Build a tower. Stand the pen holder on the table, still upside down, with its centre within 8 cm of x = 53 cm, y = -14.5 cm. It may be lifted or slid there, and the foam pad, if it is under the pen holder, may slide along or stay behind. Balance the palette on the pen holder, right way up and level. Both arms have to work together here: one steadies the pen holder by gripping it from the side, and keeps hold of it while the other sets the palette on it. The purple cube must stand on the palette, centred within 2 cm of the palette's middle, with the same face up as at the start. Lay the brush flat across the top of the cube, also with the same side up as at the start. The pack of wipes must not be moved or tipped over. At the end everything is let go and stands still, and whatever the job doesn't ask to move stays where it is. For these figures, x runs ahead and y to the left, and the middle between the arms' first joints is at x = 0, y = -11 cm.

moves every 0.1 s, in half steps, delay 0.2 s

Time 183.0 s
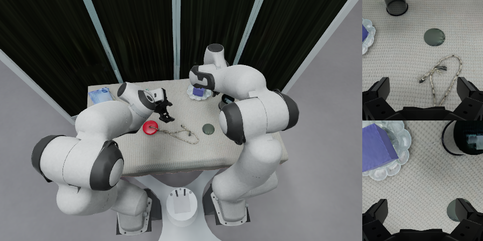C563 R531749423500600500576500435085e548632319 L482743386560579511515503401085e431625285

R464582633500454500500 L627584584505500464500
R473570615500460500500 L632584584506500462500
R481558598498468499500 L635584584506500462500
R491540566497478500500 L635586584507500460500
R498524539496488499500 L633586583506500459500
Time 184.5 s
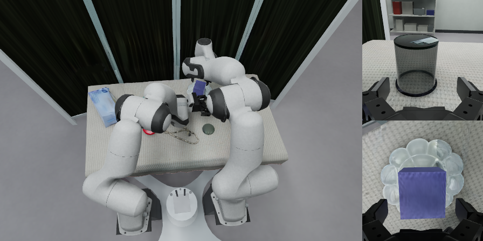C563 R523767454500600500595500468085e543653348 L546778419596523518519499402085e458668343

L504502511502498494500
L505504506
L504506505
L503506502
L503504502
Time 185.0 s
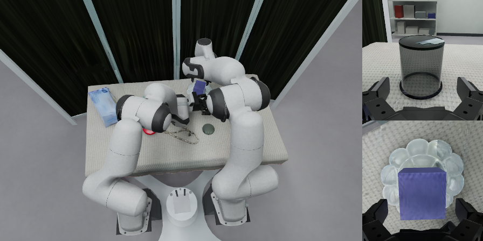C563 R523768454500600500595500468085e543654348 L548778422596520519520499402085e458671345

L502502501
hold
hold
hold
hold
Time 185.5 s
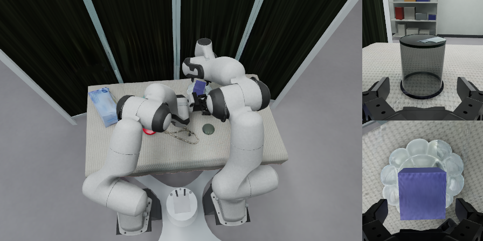C563 R523768454500600500595500468085e543654348 L548779422596519519520499402085e458673346

hold
L522502504
L544504511
L565510517
L580520520
L580526520
L577528521
L564526521496498505500
L554524521496498505500
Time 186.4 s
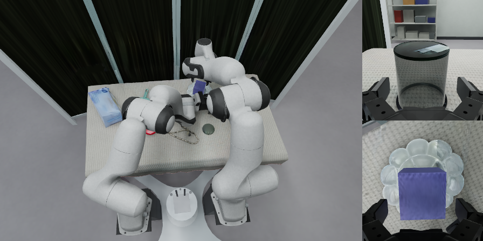C563 R523768454500600500595500468085e543654348 L558779424597517519519501402085e461676346

L543520520495498504500
L537518518495498504500
R499516504 L530516513495498504500
R498532509 L527514510495498504500
R498546509 L520512507495498504500
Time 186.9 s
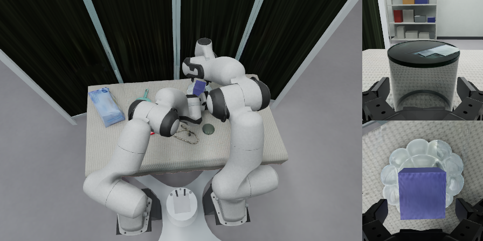C563 R523768454500600500595500468085e543654348 L567781426597517519519501402085e466683346

R498558509 L514510505496498505500
R498562513 L509508504496498505500
R497562518 L508508503496498505500
R497554520 L508508503496498505500
R497546520506498502500 L508508503496498505500
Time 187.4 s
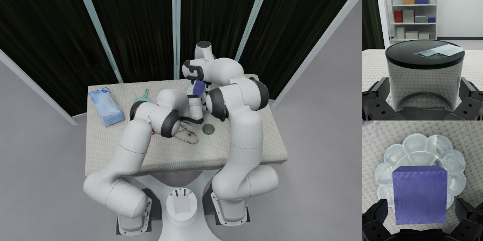C563 R523773452500600498595499468085e543656350 L569782427597517519519501402085e467685347

R497536518506498502500 L509506502495498504460
R498530513506498502500 L509504502496500502460
R498522513506500502500 L504504501498500503460
R498518513 L500504500499500502460
R498516513 L497490500499500502460
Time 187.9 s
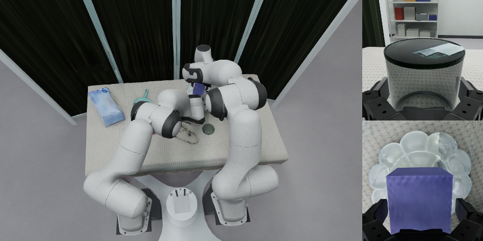C563 R523779452500600498595499469085e543658352 L571782427596519520520500402081e467685346

R498516513 L496476499
R498516513504500501460 L477460498500498500490
R500516510504500501460 L456444492500494500490
R500514507503500500460 L416434485500490500490
R501508506502500501460 L380430472500486503490
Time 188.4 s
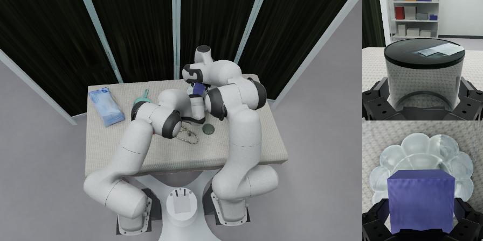C563 R523780453500600499595500469076e543659352 L571781428596519521521499402081e467684346

R500504503500500500460 L352438464503484502490
R500504503500500500460 L336444452504486501490
R499492502500500500460 L332462444504490501490
R499480502 L333476439504492498490
R505460494 L335486440504494498490
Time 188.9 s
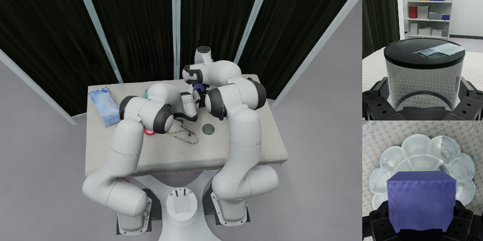C563 R523780454500600500595500469064e543659352 L551775429593520530531498405081e459671345

R511442486 L337492440504496498490
R529444459 L345494440506498499490
R547450428 L349492441507500498490
R565462394 L367488444507502498490
R576470372 L381486448507502498490
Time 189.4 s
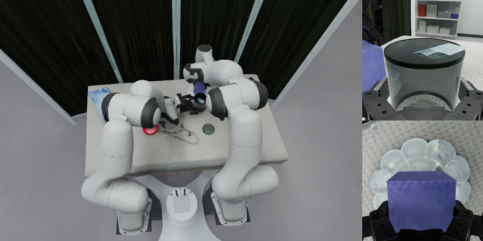C563 R525777453500600501595501468064e544657351 L522778424591521536537497407081e447663344

R578474363 L406484452507502498490
R576476359 L427480455507502498490
R566484372 L456476459507504498490
R556494387 L478474463507506498490
R541502409 L491472468504506498490
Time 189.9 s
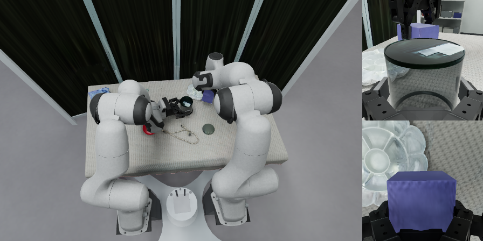C563 R538777436500600500595500468064e549646342 L502781421590521538539498408081e439661344

R531506428 L496472469504506498490
R519498452 L494472471504506498490
R510490470 L494474471504506498490
R505480484 L494478475
R503476490 L493484482
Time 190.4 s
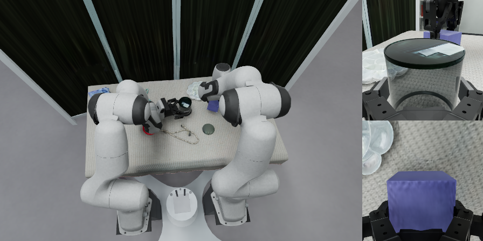C563 R545781423500600500595500469064e552641336 L501780419591520537538498408081e438659343

R503476490 L493492490
R503478490 L495498496
R503482490
R502486491 L502504504
R500494493 L502504504
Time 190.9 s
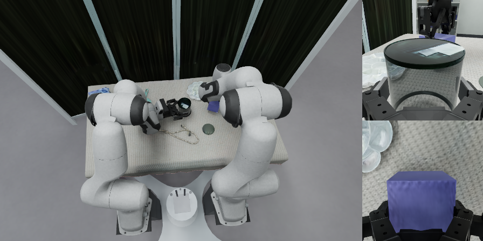C563 R546780422500600501595500469064e552641335 L500777416591519536537499407081e437657341

R499498494 L504504505
R497502498 L504504505
R496504499 L504504505
R497502500 L504504505
L504504505
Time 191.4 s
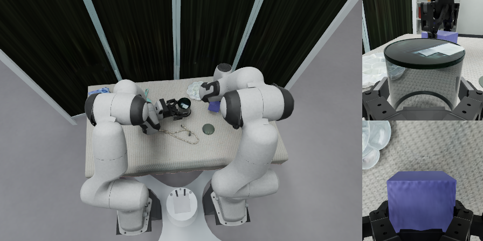C563 R546778421500600501595500469064e552639333 L500777416591519536537499407081e437657341

L502504504
L503506502
R499502504 L503506502
R499502504 L502506501
R499502504 L502504501
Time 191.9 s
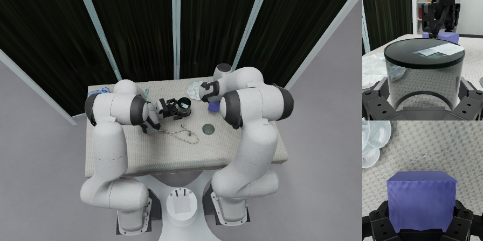C563 R546778421500600500595500469064e552639333 L500777416591519536537499407081e437657341

R499502504
R501502506
R501502506
R499502504
R499502504
R500502503
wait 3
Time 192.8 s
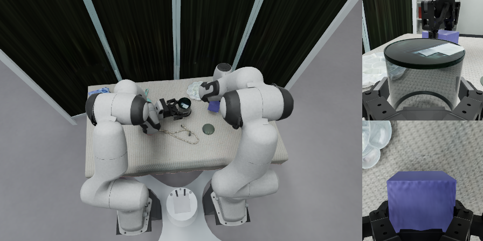C563 R546778421500600500595500469064e552639333 L500777416591519536537499407081e437657342

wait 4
R500508500 L498506499
R498518499 L495514496
R498526499 L495522496
R498530499 L494528498
R498528503 L494528501
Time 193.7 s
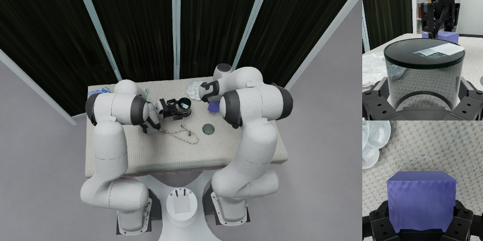C563 R546779421500600499595500469064e552640334 L500778416591519536537499407081e437658342

R498524506 L495524504
R498518509 L495520504
R498514509 L495514504
R498510509 L495510504
R498506509 L494506505
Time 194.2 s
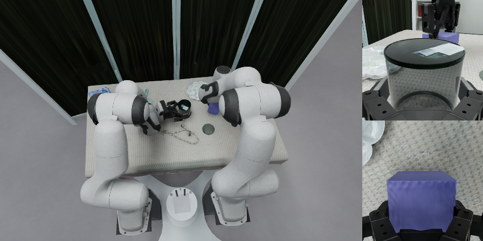C563 R546784420500600498595500469064e551642337 L500782415591520535536498407081e438660344

R498504509504500501521 L494504505
R498504509504500501521 L494504505
R498504509504500501521 L495504504
R498504506504500501514 L496502502
R499484502503500500505
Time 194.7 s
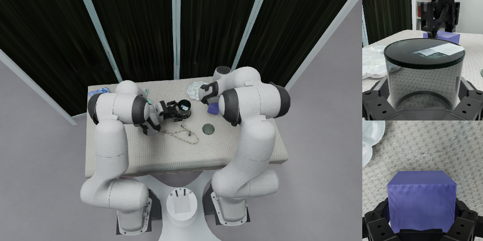C563 R546784421500600499595500469076e551642337 L500782416591520536536499407081e437661344

R500466500
R500438500
R498414499
R498392506498502499500
R495380514497506500500
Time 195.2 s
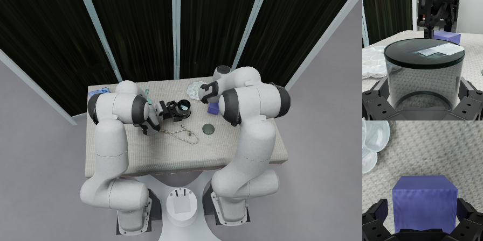C563 R546782423500600501595501469085e551641336 L500783416591519536537499407081e437661345

R492394531497510500490
R487414543496514499490
R485472556496518499460
R482524567493520500461
R481564571493520500460
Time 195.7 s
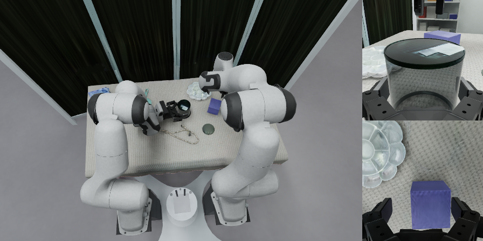C563 R545765429499600503594502467074e552637330 L500783416591519536537499407081e437661345

R483588575493520500463
R487582568493518500473
R490568563496516499483
R493538545497512498492
R498514529498510499500
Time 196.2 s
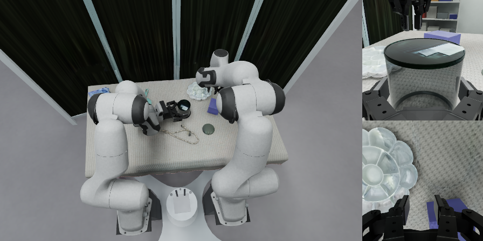C563 R542774442499600501590501457028e550646342 L500783416591519536537499407081e437661345

R499498514498508499500
R501490506498506499500
R502488501498506499500
R501490498497506498500
R501492496
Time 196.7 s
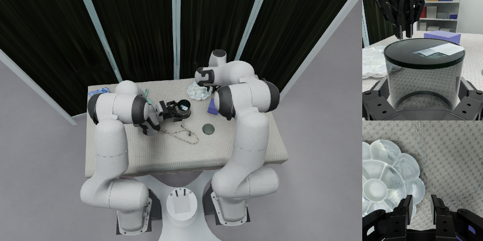C563 R541779447499600501589502455024e550652347 L500783416591519536537499407081e437661345

R501494496
R501496496
R502498497
R502498497
hold
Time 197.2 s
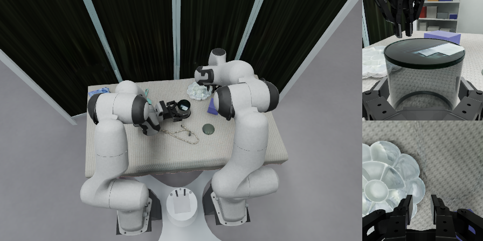C563 R541778447499600500588501453024e549652348 L500783416591519536537499407081e437661345

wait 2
R502514504
R503530512
R503542512
R503552512
R502554514
R501550516
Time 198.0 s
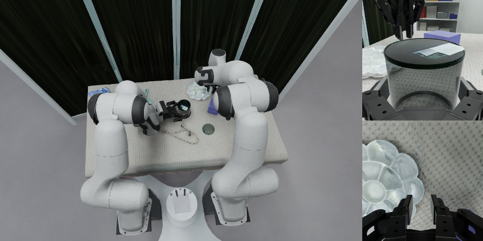C563 R541780446500600499588500453024e549653348 L500783416591519536537499407081e437661345

R501544516
R501538516506498499500
R502534514507498500500
R502530514507498500500
R502526511506498499500
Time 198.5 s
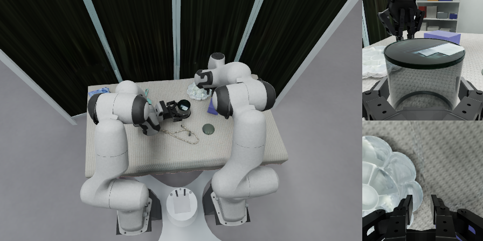C563 R542787446500600497588499452024e549656351 L500783416591519536537499407081e437661345

R503524510
R502520511
R502516511506498499500
R500514513506498499500
R500514513506498499500
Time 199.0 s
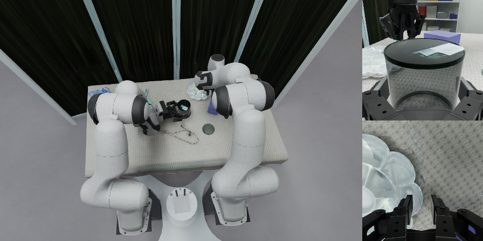C563 R542789445500600497588499452024e549657352 L500783416591519536537499407081e437661345

R500514513506498499476
R500516513507498500476
R500514510504498501480
R501510506503500500490
R500508503502500501495
